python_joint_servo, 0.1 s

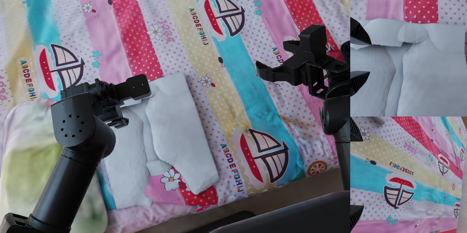R joints 7 -10 -16 -115 10 46 41, 479 -332 162, 77 23 -59, 29 -96 -1, 94. L joints -31 23 -46 -90 -47 37 -79, 473 104 98, 11 -19 -98, -99 4 -12, 43. Camera 160 54 929, 29 -10 -95, -34 -94 0
right.servo_j([0.131, -0.166, -0.274, -2.000, 0.176, 0.806, 0.710])
right.gripper.move(0.094)
left.servo_j([-0.536, 0.394, -0.798, -1.565, -0.819, 0.652, -1.383])
left.gripper.move(0.043)

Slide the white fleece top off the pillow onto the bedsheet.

left.servo_j([-0.631, 0.336, -0.817, -1.407, -0.804, 0.617, -1.406])
left.gripper.move(0.044)
